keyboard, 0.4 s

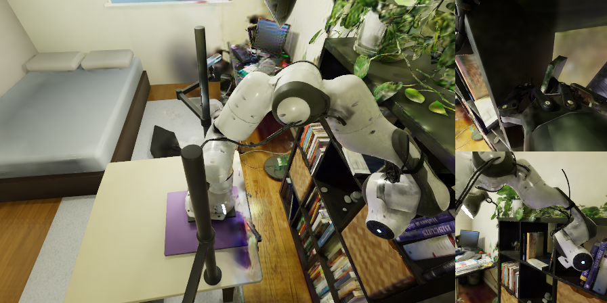R 692 622 481, 79 7 62, 62 1 -79, 51. Camera 1156, 0 72 69, 100 0 0

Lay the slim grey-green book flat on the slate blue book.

> x1
